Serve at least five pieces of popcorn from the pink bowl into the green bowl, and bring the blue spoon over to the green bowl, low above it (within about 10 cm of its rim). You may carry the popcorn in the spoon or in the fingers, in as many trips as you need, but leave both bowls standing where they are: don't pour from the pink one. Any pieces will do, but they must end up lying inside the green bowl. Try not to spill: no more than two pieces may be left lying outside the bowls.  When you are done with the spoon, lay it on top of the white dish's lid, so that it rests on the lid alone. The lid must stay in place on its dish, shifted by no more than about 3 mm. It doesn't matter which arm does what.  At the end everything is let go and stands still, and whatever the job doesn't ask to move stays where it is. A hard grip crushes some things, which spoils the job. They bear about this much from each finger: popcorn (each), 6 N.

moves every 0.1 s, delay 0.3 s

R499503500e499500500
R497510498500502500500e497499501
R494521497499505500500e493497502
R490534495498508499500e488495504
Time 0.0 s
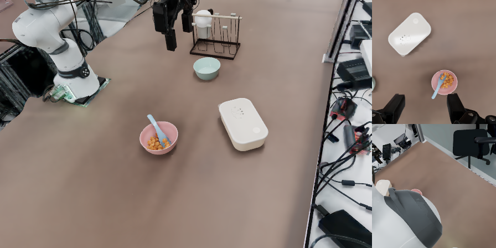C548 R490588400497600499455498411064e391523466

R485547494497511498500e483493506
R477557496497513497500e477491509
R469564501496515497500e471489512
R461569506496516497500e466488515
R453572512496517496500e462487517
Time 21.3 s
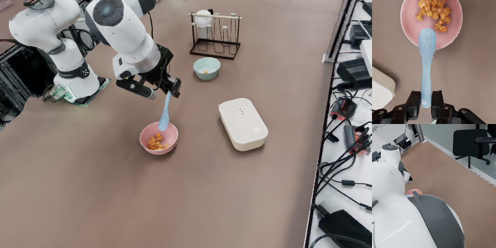C548 R475643416520593532415500553017e383521465

R498499499
hold
hold
hold
hold
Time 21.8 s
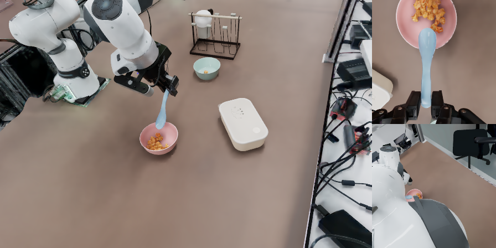C548 R473642417519593530415499553017e382520467

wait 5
R501506497506500496490
R501511494512500492490
R500516492517500489490
R499518490521499487490
R501518490519499488490
R504518490517498489490
R508517495510498493490
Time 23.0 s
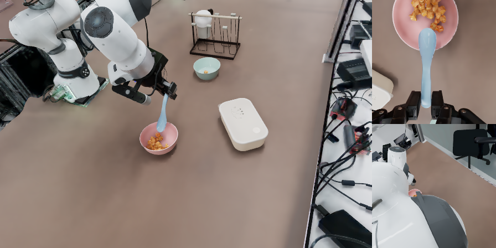C548 R472646416524589538416500555017e383521464

R510516500505498496490
R511514503501498498490
R511513504498499500490
R511514505492500503490
R510515506488500506490
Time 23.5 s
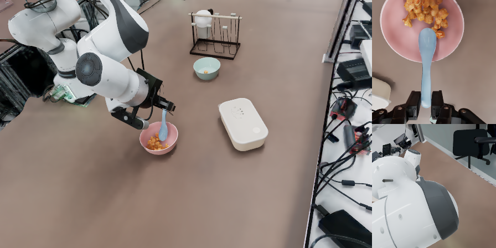C548 R470655413529582549416498554017e390526455

R507516508485500508490
R505514510484500509490
R501513508484501509490
R498512506485501509490
R496510504487501508490
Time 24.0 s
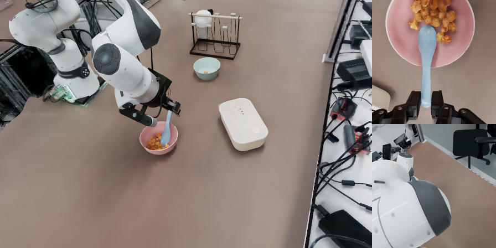C548 R474660413523589539415499553016e392526456

R495509502488501507490
R494507501489501506490
R494507500490501506490
R493507499490502505490
R493507497490502505490
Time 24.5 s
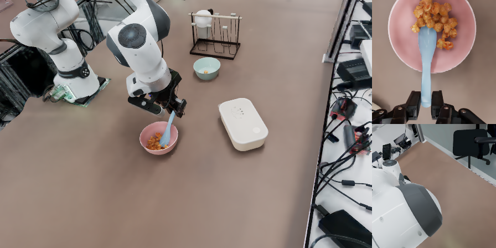C548 R475666414512597521415499552016e394526460

R493507497491501505490
R493507497491501505490
R493506495493501504490
R493506494494501503490
R492504493496501502490
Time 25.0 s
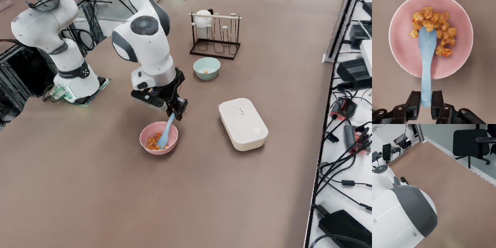C548 R473669413504600508415499553016e396526462

R491503492496501502490
R492503493495501503490
R493503495494501504490
R495503498493501504490
R496503499493501504490
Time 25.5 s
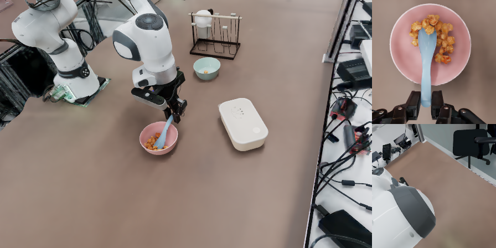C548 R471670410500600501415499553016e396526463

R496502499493501504490
R496502499493501504490
R496502498493501504490
R495503499492501505490
R496501501492501505490
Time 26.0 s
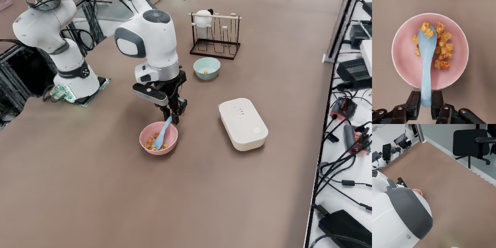C548 R471669410494599491415500553016e397526465

R497499504492501506490
R498494507493502506490
R498490509493502507490
R500484510493502507490
R501478511492502508490
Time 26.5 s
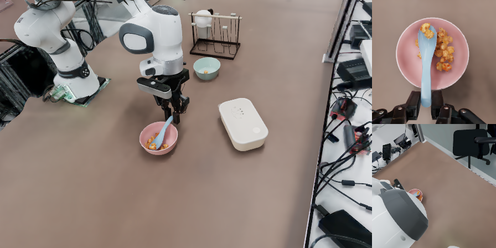C548 R472669410490597480415502552016e398526467

R503471513492502508490
R503466515492502507490
R501472510494501505490
R497481505497501504490
R493489500498502503490
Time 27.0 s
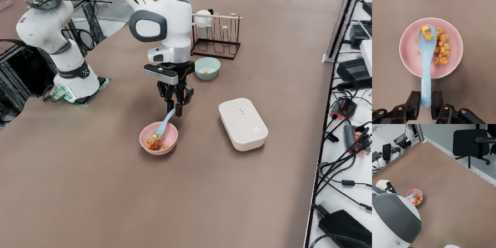C548 R474665415483594472415501553016e399526470

R492494498499502503490
R492495498500502503490
R493495499500501503490
R495495499
R497496500
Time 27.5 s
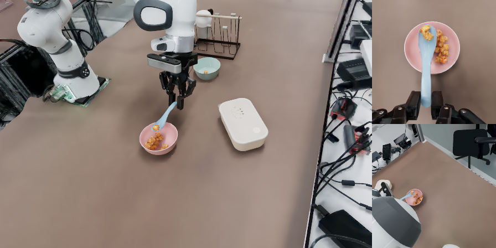C548 R475660417481593468415501553016e397525472

R498498500
hold
hold
hold
hold
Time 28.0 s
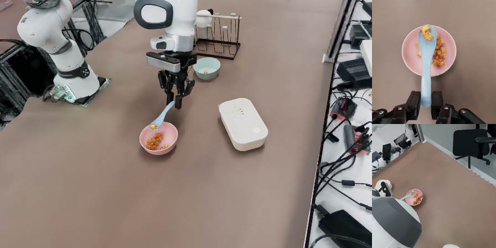C548 R474659417479592468416500554016e397524472

hold
hold
R502501504501497500490e499500501
R508502516502490500490e498499504
R515504534504480500490e496497507
R523506555505469499490e493496512
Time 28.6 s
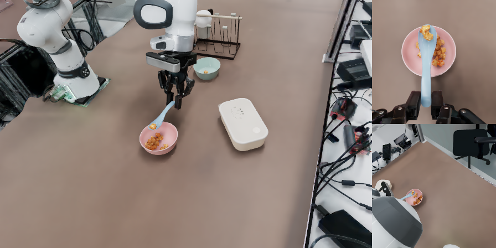C548 R474659417479592468416500554016e397524472

R527509576507459499490e489494516
R526509593508450498490e485492519
R522509605508443499490e481491520
R514507612507439498490e477491519
R506505614506437498490e475491518
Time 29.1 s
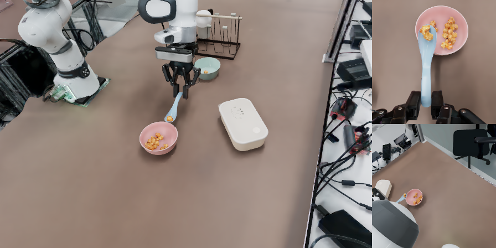C548 R482661436490594468402495518016e395523476

R496504612506438498490e474491515
R488502606505440498490e474492513
R483501595504445497490e475493510
R480499581503452497490e477494507
R481499563502462497490e480495504
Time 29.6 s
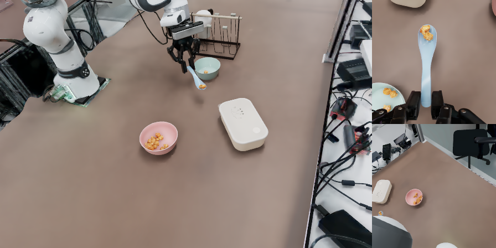C548 R486664480512596477418496442016e390521483

R485498542502474497490e485496502
R491498523502485497490e490497500
R496498510502492498490
R499499505502496498490
R500499504502497498490
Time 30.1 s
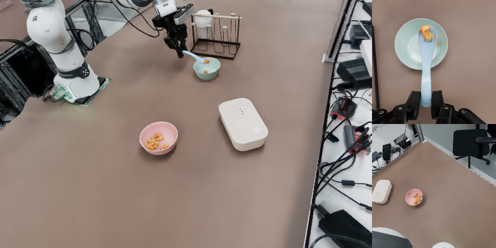C548 R481664502521597485451497413016e385520486

R500500504502498498490
R500500504502498498490
R499500503
hold
hold
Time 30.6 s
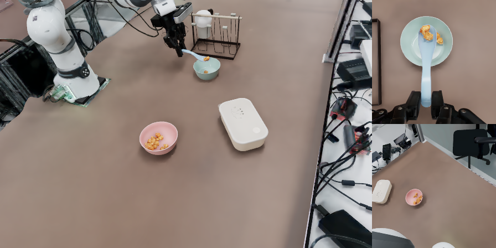C548 R480663503522597486455498411016e384519486

hold
hold
hold
hold
hold
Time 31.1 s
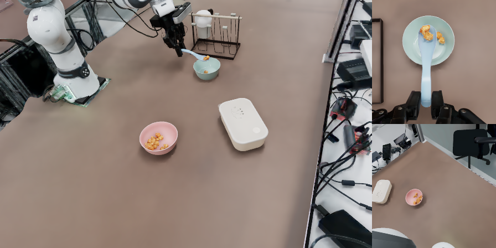C548 R480663504524596488456500410016e383519486

hold
R502497502504503507490
R504494504508506514490
R506491505510508519490
R510489508511508522490
R512491509513508523490
R514495510514508524490
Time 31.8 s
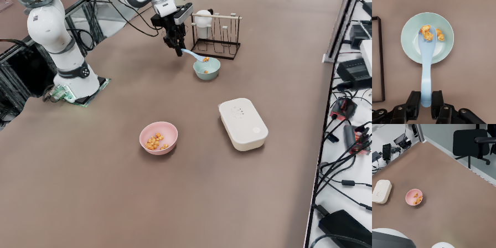C548 R480662504517598492453501412016e383519486

R517496508515508525490
R519497507516508525490
R521496505517508524490
R522496505518508524490
R523495505518508524490
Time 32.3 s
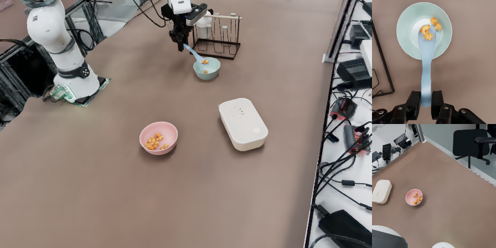C548 R483656504489599509442501419016e391522486

R524494505519508523490
R526493504520508523490
R526491503521508522490
R527491501522508522490
R527490500523508521490
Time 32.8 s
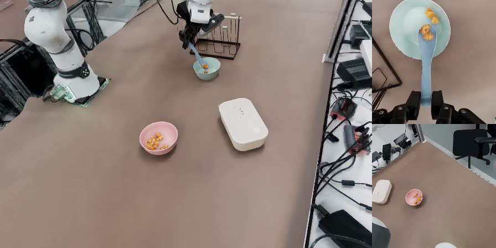C548 R488653502469591528434500425016e405528484

R527490498523508520490
R527490497524508520490
R527490496525508519490
R527490495525508519490
R527491493525508519490
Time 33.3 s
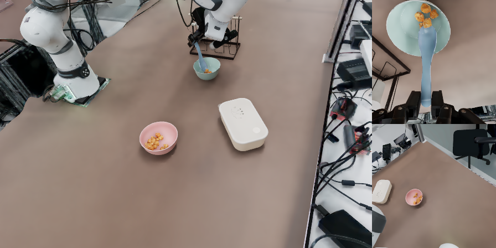C548 R495648498453570554425500434016e423544475

R527490491525509518490
R522486496518509513490
R517481501512509508490
R510472514500509501490
R504462526492509496490
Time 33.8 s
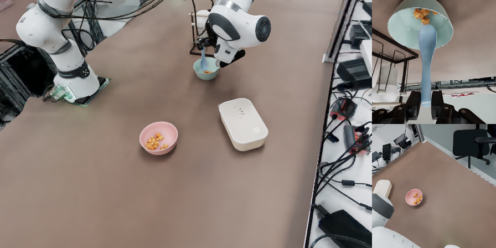C548 R501646494449546573418501442016e434559465

R500459535485510492490
R494459540481511491490
R489465539479512491490
R486473536478512492490
R490483534477512492490
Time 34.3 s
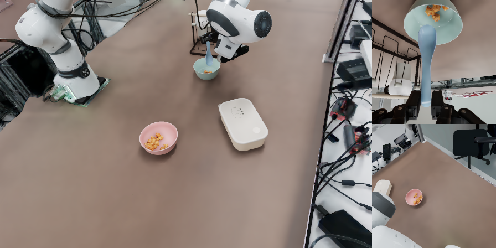C548 R507638498461554575412503452016e429553467

R494489533477512493490
R499495530478511494490
R501498527481510495490
R503500522484509496490
R501502514490507498490
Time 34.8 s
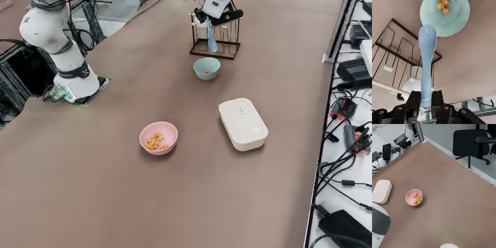C548 R508629508477576560408502461016e414534478

R501503511492507499490
R502504509493506500490
R502504510493506500490
R503503512493505500490
R503502514493505500490
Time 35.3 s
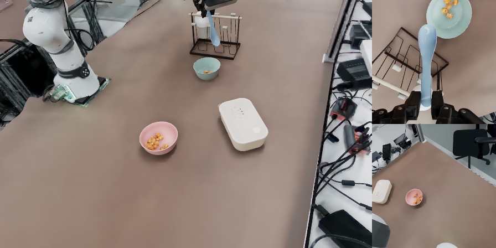C548 R511628514487588546405502469016e406528484

R503502514493505500490
R502501512494505500490
R500501510496504500490
R499502507498503501490
R497502506499503501490
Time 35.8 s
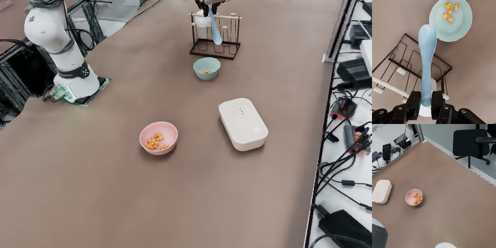C548 R513628517490591539404502472016e405528485

R497503505500503502490
R497503505500503502490
R497502505
R498502505
R499501504
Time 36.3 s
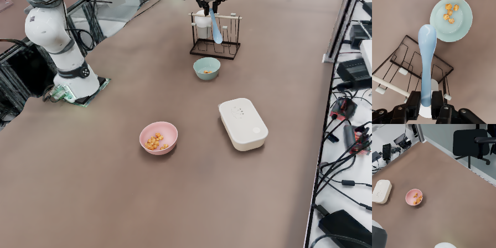C548 R514628517491592537404501474016e405528486

R500500502
hold
hold
hold
R503504491498500499490e501501499
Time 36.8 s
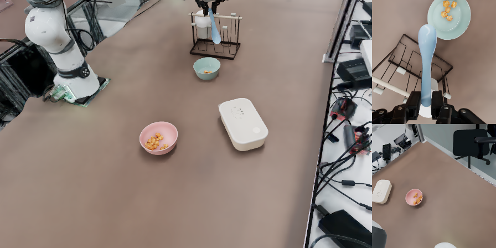C548 R513629519491592537403500475016e405528486

R511515467493502498490e505503497
R521530432486504496490e512507494
R530544395478506495490e520512490
R535555364472507494490e528517487
R526543398480505496490e524516490
R524544390478503496490e527518489
R522542378474501496490e528521488
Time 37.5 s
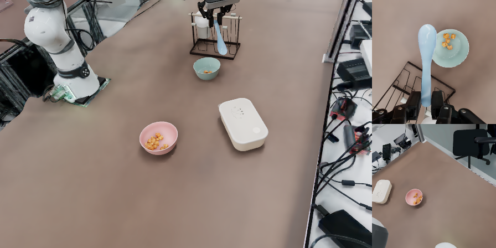C548 R519636498497598522402502479016e406529484

R521541361470500495490e530524485
R514532398478499497490e524519488
R510529405480498498490e523520487
R508525414481496499490e521519488
R506521419482496499490e520519488
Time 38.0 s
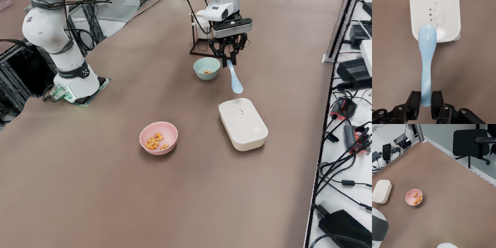C548 R526651451505599488402503482016e414534480

R504518437486496500490e516516490
R504512461491498501490e512512494
R504507481495499501490
R505504491
R506503492
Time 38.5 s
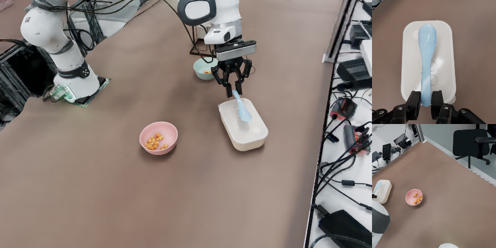C548 R527658422508594467402501478016e419539475

R505503493
R505503493
R504503493
R503503494
R501502495
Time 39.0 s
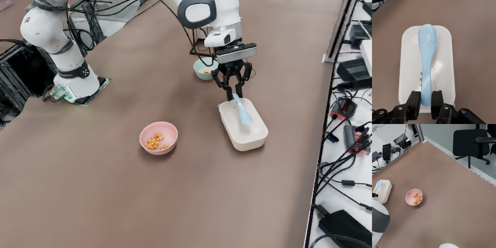C548 R527659420509593465403501477016e420540475

R500501497
hold
R498499500
R498499500
R497499501
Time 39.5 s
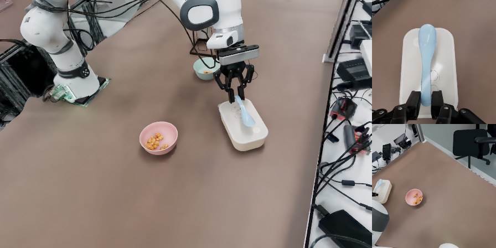C548 R529660418508593464403500477016e422541474

R497499501
R497499501
R498499501
R498499501
R499498501
R499499501
R499504501501499500490
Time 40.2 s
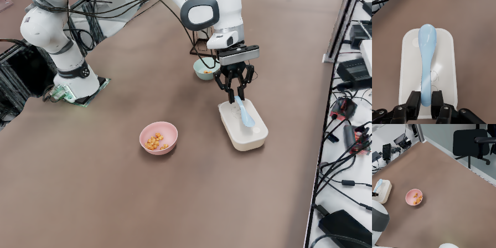C548 R529660418508593464403499477016e422541474

R499509501
R499512501
R499515501502498501490
R500514501
R501515501
R502514501
R503514501
R504513501
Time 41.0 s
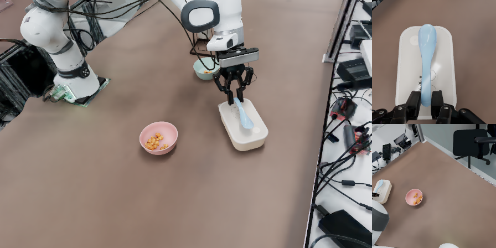C548 R528662418506593464403498477016e423542474

R505512501502498498490
R506509501502498498524
R507508501502498497524
R507506501502498497523
R507506501502498497518
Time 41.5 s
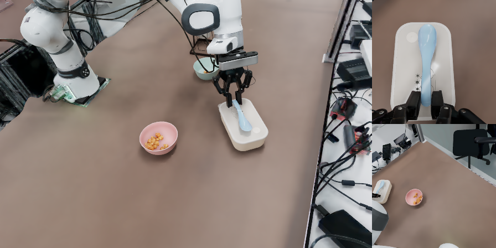C548 R527665418505593464403496477016e424543474

R507506501502498497511
R506506501502499498505
R503505501
R502503501
R501501501
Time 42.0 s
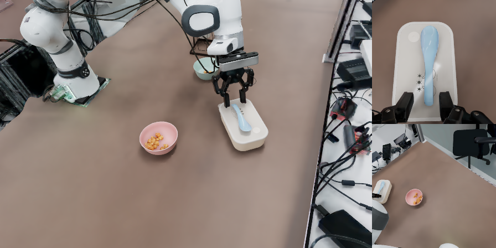C548 R528666418507593465403498477040e424544474

R501499501
hold
hold
hold
hold
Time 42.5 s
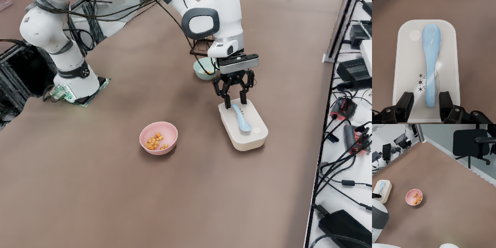C548 R528667418508594466403499476039e424544473

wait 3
R498484503
R498467505501500501500
R496446508506500502500
R492430511511500504500
R489419512516500505500
R488414512518500506500
R489439509513500505500
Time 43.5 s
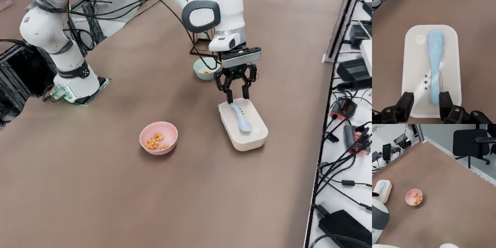C548 R530656420508595470403500476039e421541473

R491467506507500504500
R493492505503500503500
R494505505502500503500
R494506504501500503500
R494504502501501503500
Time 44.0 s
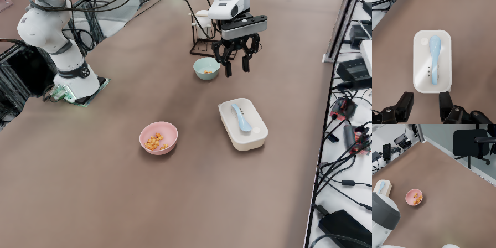C548 R529634422506599484403502476039e414535470

R495502500
R497500499
hold
hold
hold
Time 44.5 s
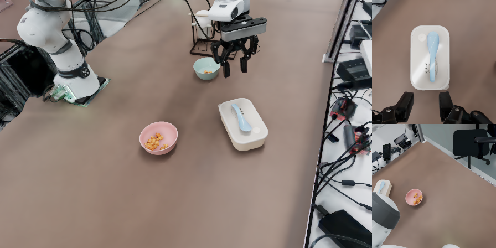C548 R527635423503599485403499476039e415535470

hold
hold
hold
hold
hold
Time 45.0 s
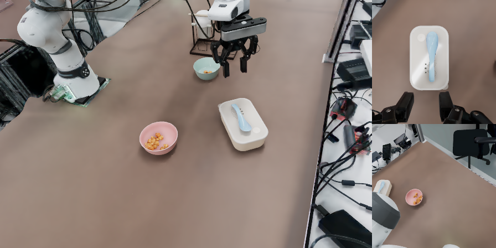C548 R527635423503599485403499476039e415535470

hold
hold
hold
hold
hold
